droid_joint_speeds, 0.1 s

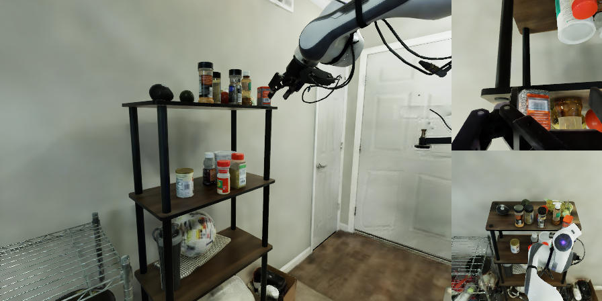R joints -3 -12 -12 -114 4 151 -7, 654 -174 378, 73 -14 -67, 18 98 -1, 76. Camera 122 549 308, 75 -65 -16, -65 -76 0

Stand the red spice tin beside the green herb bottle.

[-0.09, 0.07, 0.15, 0.40, -0.41, -0.33, 0.60, 0.14]
